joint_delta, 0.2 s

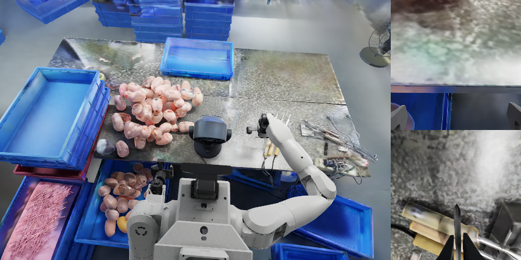R joints -53 -61 56 98 27 -28 98, 576 -369 114, 1 -13 -99, 100 4 0, 8. L joints -39 4 3 -138 7 46 -2, 365 243 7, 80 0 -60, 1 -100 2, 89. Camera -94 35 1304, 50 2 -87, 7 -100 2

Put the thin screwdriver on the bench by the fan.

R433567578483518418514492
